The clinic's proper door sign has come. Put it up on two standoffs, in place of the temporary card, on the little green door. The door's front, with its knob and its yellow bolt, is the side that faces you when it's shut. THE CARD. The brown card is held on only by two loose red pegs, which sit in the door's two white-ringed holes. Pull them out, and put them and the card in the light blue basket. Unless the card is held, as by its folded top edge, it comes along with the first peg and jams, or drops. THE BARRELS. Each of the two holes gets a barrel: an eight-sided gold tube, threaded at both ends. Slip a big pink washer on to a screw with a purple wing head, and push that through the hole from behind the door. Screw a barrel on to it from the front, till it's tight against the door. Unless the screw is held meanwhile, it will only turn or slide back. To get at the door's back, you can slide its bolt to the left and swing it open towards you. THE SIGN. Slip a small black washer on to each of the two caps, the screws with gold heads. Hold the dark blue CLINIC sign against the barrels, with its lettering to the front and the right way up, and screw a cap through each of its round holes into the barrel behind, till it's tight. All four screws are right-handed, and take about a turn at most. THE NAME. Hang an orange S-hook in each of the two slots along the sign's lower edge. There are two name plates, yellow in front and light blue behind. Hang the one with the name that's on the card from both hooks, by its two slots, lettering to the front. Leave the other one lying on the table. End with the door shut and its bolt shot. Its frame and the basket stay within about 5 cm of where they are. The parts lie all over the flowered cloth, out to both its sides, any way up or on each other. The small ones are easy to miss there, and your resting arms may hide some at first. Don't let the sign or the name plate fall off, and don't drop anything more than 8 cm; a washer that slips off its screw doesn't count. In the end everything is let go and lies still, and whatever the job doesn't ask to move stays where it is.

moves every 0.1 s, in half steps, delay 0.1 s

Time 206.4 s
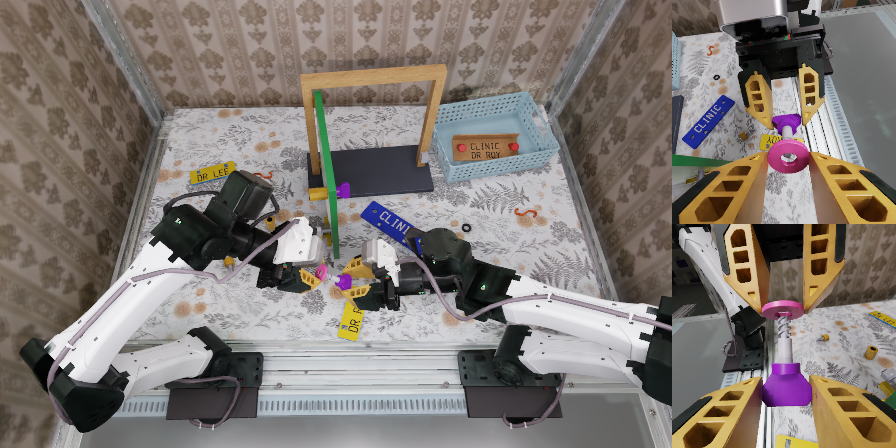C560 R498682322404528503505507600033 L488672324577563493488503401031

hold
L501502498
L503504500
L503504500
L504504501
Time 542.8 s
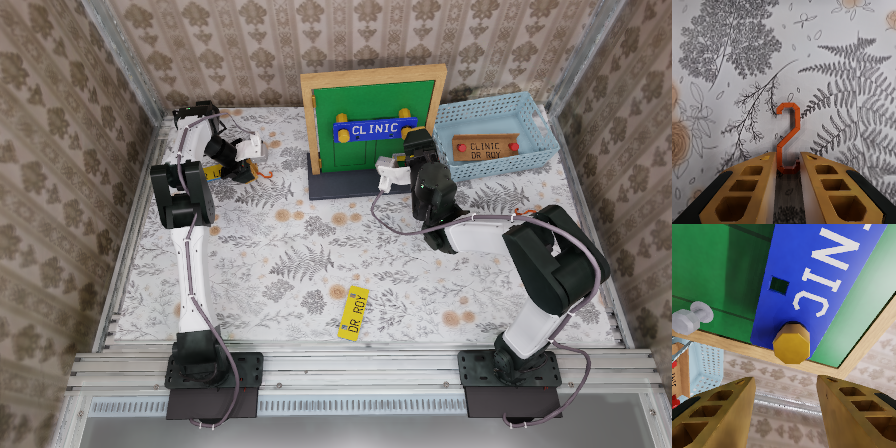C560 R541682409504500600467406501045 L438737424552585506508502400018

R461494486503482502500 L494502498
R470488490505484504500 L494502498
R482486494505490504500 L494502498
R492486497505494504500 L494502498
R497484498505498504500 L494502498
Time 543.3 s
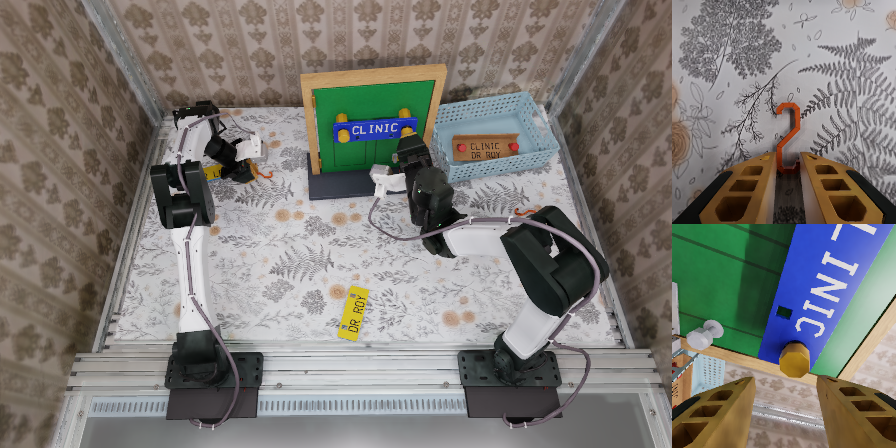C560 R536684407496502600466406500045 L438737424552585506508502400018

R500486497 L494502498
R501488498 L494502498
R503490500 L494502498
R503492500 L494502498
R503494500 L494502498
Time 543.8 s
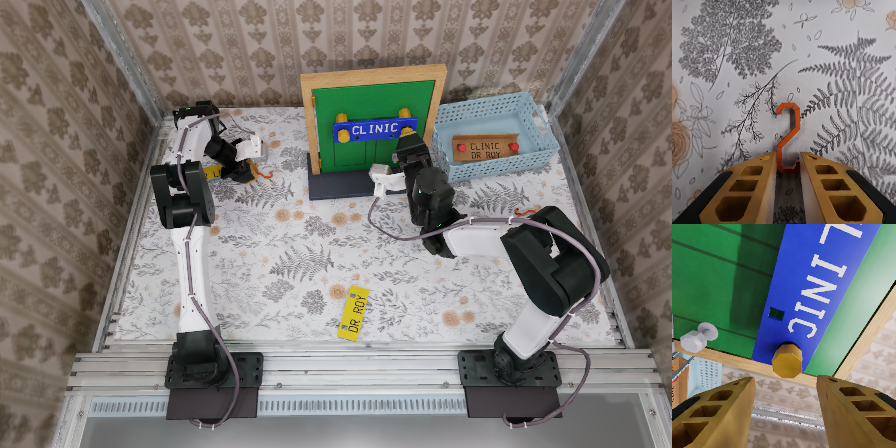C560 R536683407495500600467406498045 L438737424552585506508502400018

L494502498
L494502498
L494502498
L494502498
R501500506 L494502498
R500500507 L494502498
R497500510 L494502498
R496500515 L494502498
R495500516 L494502498
R494500521 L494502498
R494498521 L494502498
R493502520 L494502498
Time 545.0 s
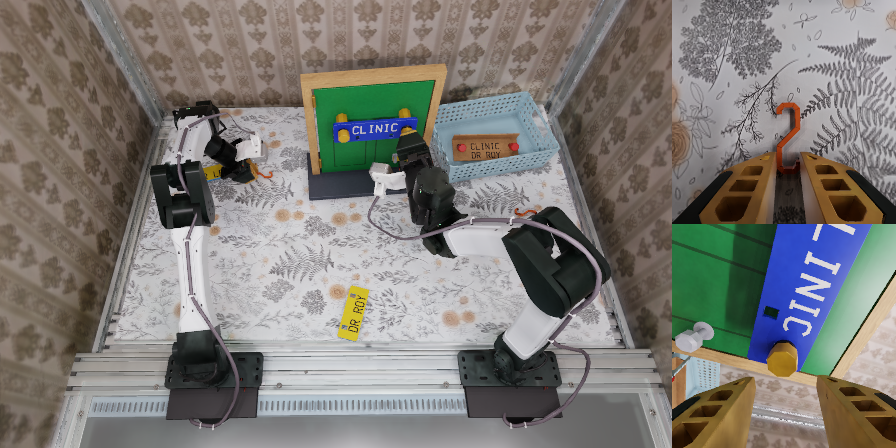C560 R536682407495499600467405497045 L438737424552585506508502400018

R494506518 L494502498
R495510516 L494502498
R495510516 L494502498
R495510516 L494502498
R496512515 L494502498
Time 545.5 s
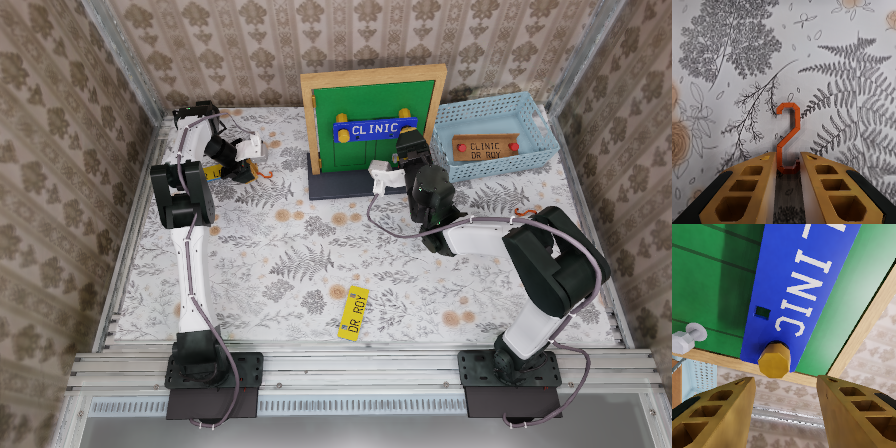C560 R535680408495498600468405496045 L438737424552585506508502400018

R497518510 L494502498
R499514504 L494502498
R500508503 L494502498
L494502498
L494502498
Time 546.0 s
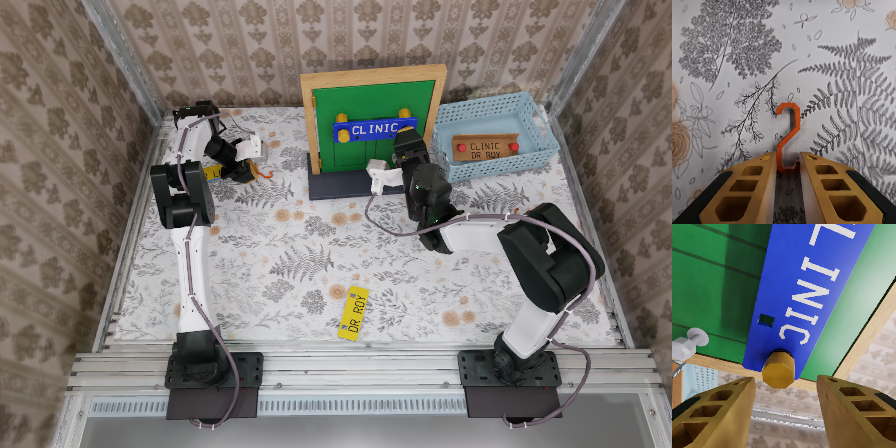C560 R535682409495499600468405497045 L438737424552585506508502400018

R502504501 L494502498
R502504501 L494502498
R502504501 L494502498
L494502498
L494502498
L494502498
R499500502 L494502498
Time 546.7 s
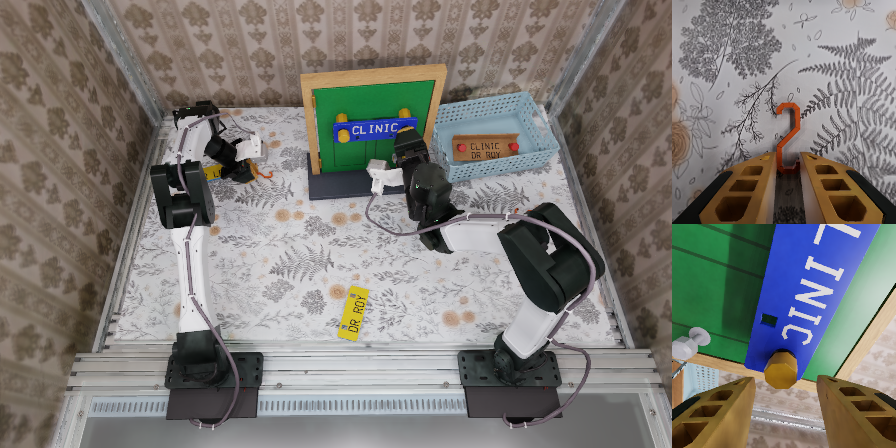C560 R535682409495499600467406498045 L438737424552585506508502400018

R499500504 L494502498
R500500507 L494502498
R500502510 L494502498
R498504509 L494502498
R498504509 L494502498
R498504509 L494502498
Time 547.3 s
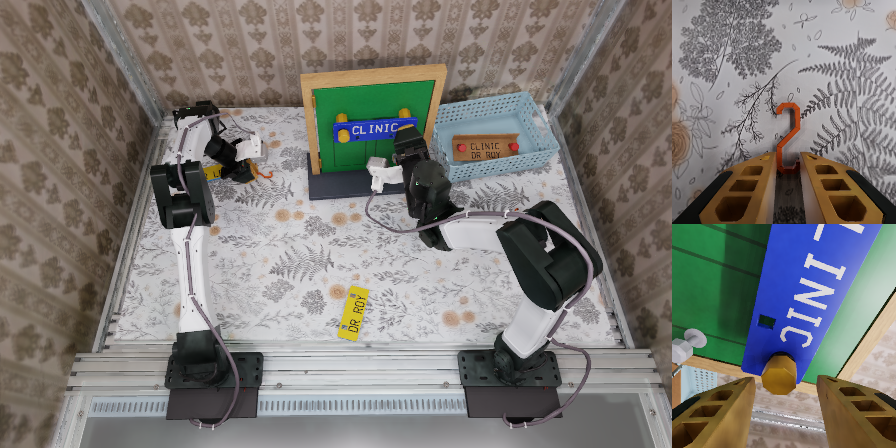C560 R535682411495499600467406498045 L438737424552585506508502400018

R498504509 L494502498
R500504507 L494502498
R500504507 L494502498
R499502504 L494502498
R499502504 L494502498
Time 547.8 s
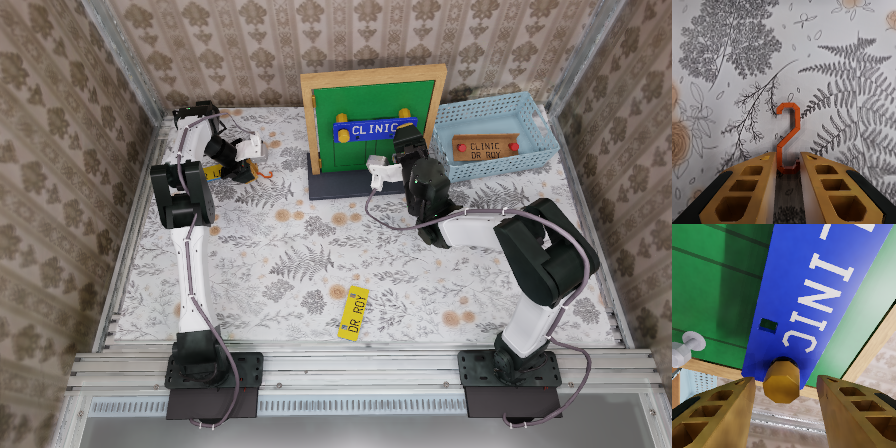C560 R535682412495499600467406498045 L438737424552585506508502400018

L494502498
L494502498
L494502498
L494502498
L494502498
L494502498
L494502498
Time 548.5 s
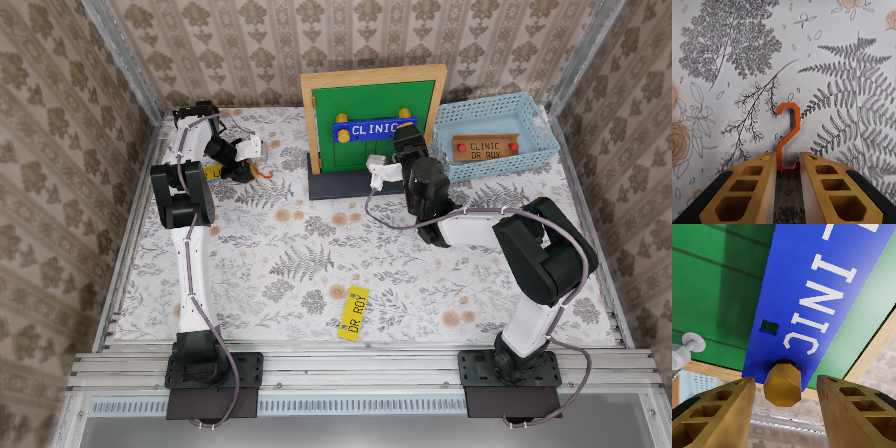C560 R534682413495500600467406498045 L438737424552585506508502400018

L494502498
R498498499500500500460 L494502498
R497498498500500500460 L494502498
R497496498500500500475 L494502498
R497496498500500500477 L494502498
R497496498500500500477 L494502498
